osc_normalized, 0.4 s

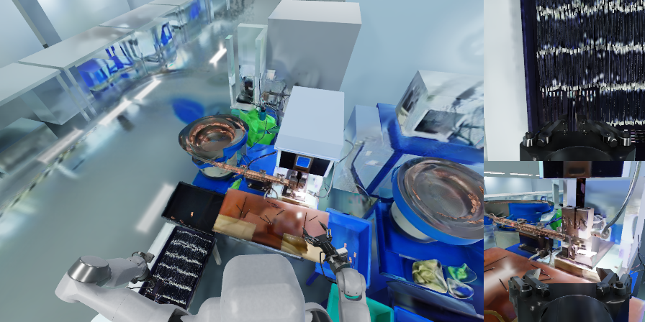R 419 -337 439, 93 23 -27, 25 -97 2, 88. L 272 521 93, 0 1 -100, -37 -93 0, 12. Camera -42 -9 1453, 67 0 -75, -4 -100 -3

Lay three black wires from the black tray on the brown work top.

[0.000, 0.000, 0.000, 0.000, 0.000, 0.000, -1.00, 0.354, -0.294, 0.529, 0.000, 0.001, -0.397, 0.88]
